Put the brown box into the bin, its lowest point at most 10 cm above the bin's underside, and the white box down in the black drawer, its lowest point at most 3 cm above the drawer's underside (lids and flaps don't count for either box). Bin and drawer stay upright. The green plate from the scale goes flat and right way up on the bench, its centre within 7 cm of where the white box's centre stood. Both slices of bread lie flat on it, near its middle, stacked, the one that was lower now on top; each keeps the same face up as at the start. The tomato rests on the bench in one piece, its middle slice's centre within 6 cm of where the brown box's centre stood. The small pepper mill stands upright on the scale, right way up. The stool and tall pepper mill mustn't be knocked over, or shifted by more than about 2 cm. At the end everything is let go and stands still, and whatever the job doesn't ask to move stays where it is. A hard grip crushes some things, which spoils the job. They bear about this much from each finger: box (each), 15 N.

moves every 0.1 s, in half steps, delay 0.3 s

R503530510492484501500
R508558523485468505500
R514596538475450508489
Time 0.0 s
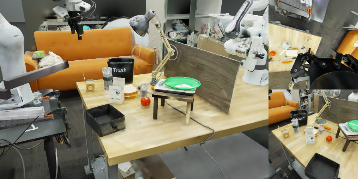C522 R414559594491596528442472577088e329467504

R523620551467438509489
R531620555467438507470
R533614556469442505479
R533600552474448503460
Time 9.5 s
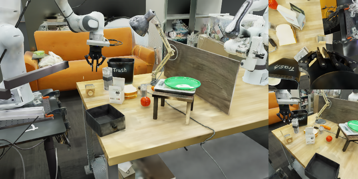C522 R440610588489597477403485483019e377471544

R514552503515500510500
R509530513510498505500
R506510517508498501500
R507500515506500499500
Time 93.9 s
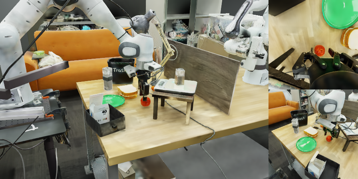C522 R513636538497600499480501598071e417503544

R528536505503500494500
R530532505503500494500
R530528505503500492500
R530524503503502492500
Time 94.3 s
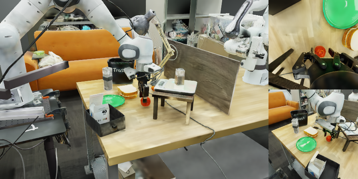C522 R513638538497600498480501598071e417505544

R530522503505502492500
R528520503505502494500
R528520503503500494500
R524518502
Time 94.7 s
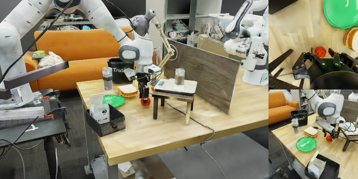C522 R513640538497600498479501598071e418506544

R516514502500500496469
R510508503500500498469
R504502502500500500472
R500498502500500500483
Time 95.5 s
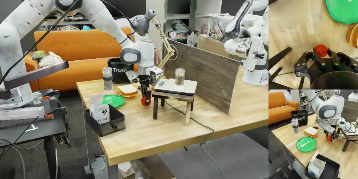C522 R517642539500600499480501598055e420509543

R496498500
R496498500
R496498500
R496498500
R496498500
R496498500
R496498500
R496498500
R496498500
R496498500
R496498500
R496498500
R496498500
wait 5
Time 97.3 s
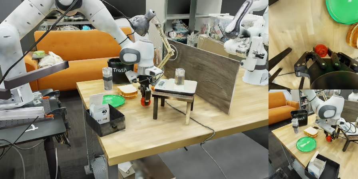C522 R516642538500600500480500598055e420508543

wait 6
R498470500
R496440500
R469430507
R437432512
R414444515
R398458516
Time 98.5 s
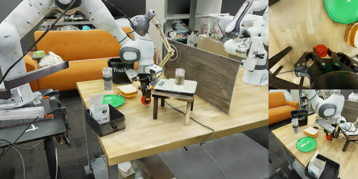C522 R517639539502600500480500598055e418506543

R396468514
R392474513
R421480506
R423478508
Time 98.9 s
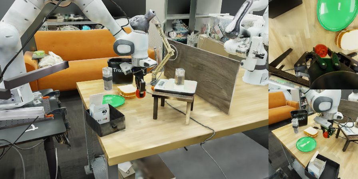C522 R507631543501600501479499598055e412496544

R423476508
R414474511
R435476508
R432478515
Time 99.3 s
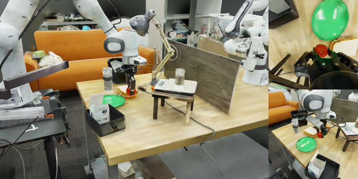C522 R495629546500600501478499598055e404488545

R432482521
R423484526
R444486520
R443488524
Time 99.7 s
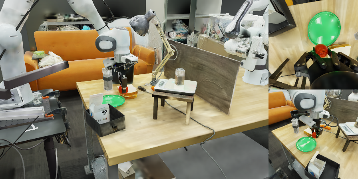C522 R483628549500600501478499598055e398483545

R441490528
R432494533
R451492525
R453494531
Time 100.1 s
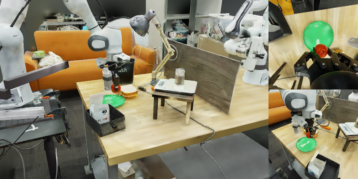C522 R472628554499600501478499598055e392479546

R452494537
R445496549
R460494538
R457496544
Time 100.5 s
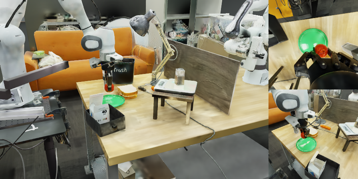C522 R462629560499600500478500598055e388477547

R457496550
R448498557
R463496547
R463496551
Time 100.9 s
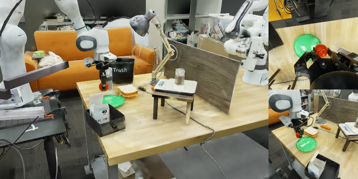C522 R453630566499600500478500598055e384475548

R462496556
R455498566
R469496553
R468498557
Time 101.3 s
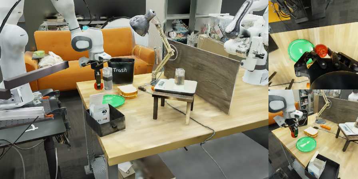C522 R446631573499600499478500598055e381475550

R468498561
R463500573
R474498558
R474504560
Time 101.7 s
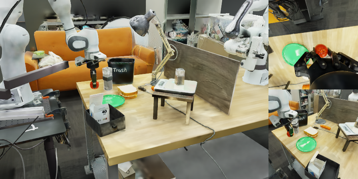C522 R437632582499600499478501598055e378475553

R478510556
R478514556
R485516549
R496526538
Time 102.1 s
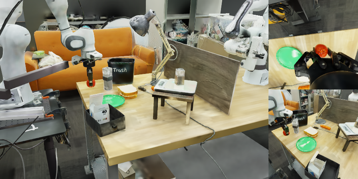C522 R430633590499600500478500598055e375475556

R507534527
R514538522
R516536520500506500490
R520530520500506500490
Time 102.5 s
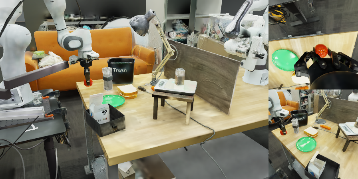C522 R425634595500600500477500597055e374475558

R522526518502506500490
R524526517
R524528517
R522530516
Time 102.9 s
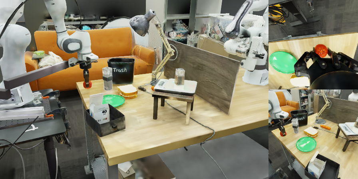C522 R424638596500600499478501598055e375478561

R522524516
R522520516
R522514516
R522510516
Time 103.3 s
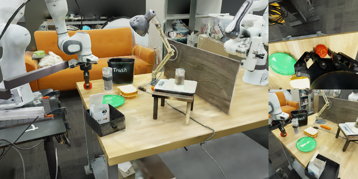C522 R424640596500600500479500598055e377479562

R520510516
R520510516500502500521
R517510514500502500521
R511508509500502500521
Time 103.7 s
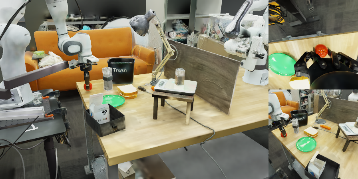C522 R425641596500600500479500598055e377480563

R504506504500500502511
hold
hold
R496496498
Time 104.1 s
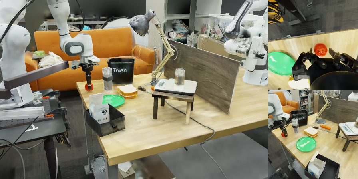C522 R427642598501600500480500598076e379481564

R496496498
R496496498
R496496498
R496496500
R496496500
R498496500
R498494500
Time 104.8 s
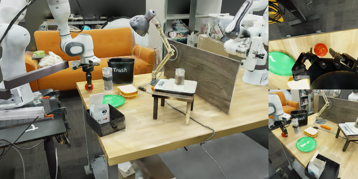C522 R427643598500600500480500598076e379482565

R498494500
R498494500
R500496500
hold
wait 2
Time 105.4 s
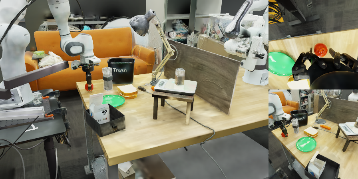C522 R427643598500600500480500598076e379482564

hold
R498470498
R498440498
R507416471500510502500
R512404443498518504500
R524428404497534508512
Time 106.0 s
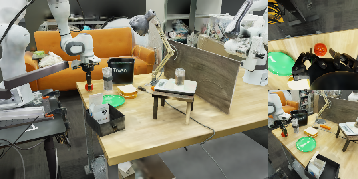C522 R427641598499600500480500598076e378480563

R533456377497546512512
R552480367498556516509
R570496366500564518500
R592500383502570520500
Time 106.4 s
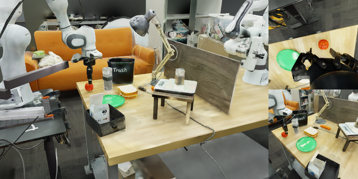C522 R430631593496600500487499599079e375474555

R609502398504572521500
R630506425504572519500
R645514442504572519500
R658522468504572521500
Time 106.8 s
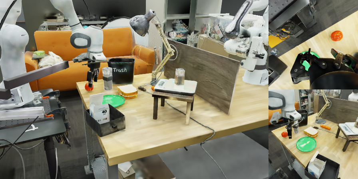C522 R439628570485599505522498597088e379472546

R666528487504574521500
R672534509504572521500
R674538526504568519500
R665540539502562516500
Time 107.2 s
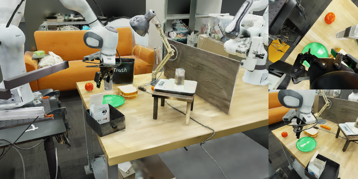C522 R457625562479596520556495583088e389476544

R656544548502558516500
R628544545501548514500
R603544537499538512500
R566542519497524510500
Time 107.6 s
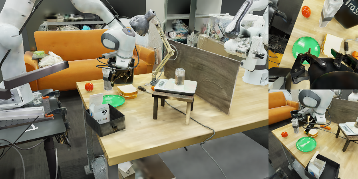C522 R477624565480592533578495562088e400485547

R539538508495516508500
R522536500493510505500
R514532497491508505500
R510530497491506505500
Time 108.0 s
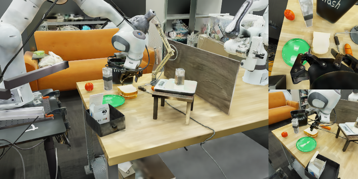C522 R493625572483590540589497545088e408494548

R508530497491506505500
R507530495494504503500
R503524494494502503500
R503514494
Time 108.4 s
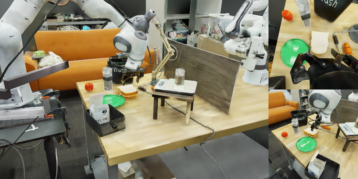C522 R495626572483590541590498543088e410496549

R502502496
R502496496
R500492496
R496494498
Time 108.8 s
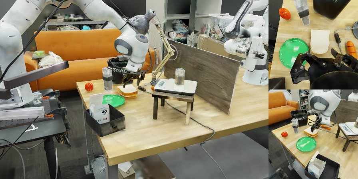C522 R495630572482590539591501541088e411499550

R496496498
R494496497
R496496498
R496496498
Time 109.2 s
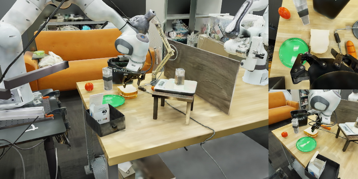C522 R496630572482591538591501542088e411499550

R496496500
R494496499
R494496499
R494496499
R496496500
R496498500
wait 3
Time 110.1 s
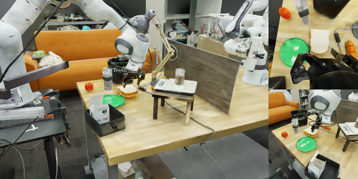C522 R495630571482591538591501542088e411498550

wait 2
R502520502
R502536502
R504542502
R508550501
R512552499
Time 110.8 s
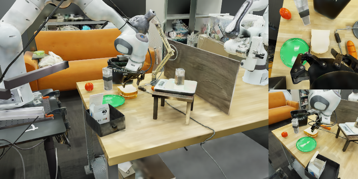C522 R495630571481591538591501541088e411498550

R516550498
R520546500
R524542502503502494500
R526540505505502494500
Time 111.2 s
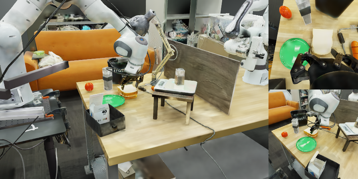C522 R493634571480591537591503542088e412500550

R526538505505502494500
R528538505505502494500
R528532505503502494500
R528528505503502494500
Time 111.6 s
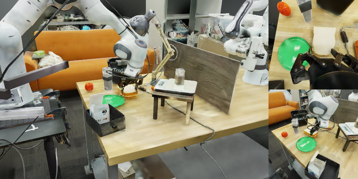C522 R492638571480591537590503542088e413502550

R525524507503502494500
R525522507503502494500
R526520505503502494500
R526520505503502494500
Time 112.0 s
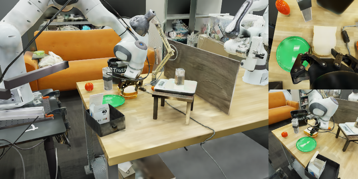C522 R492639571480591537590503543088e414503550

R522520504
R514516501
R508510501
R504506500
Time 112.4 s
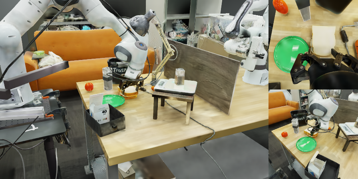C522 R494640571482591538591501542088e414504551

hold
hold
R494500499
R494500499
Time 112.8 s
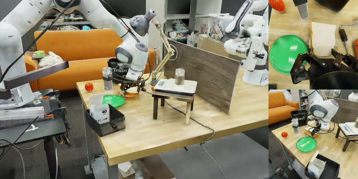C522 R496642572483591538591500542088e415506551

R494500499
R494500499
R494500499
R494500499
R494500499
R494500499
R494498499
R496498500
R496498500
R496498500
R496498500
R496498500500500502467
R496498500500500502467
R496498500500500502470
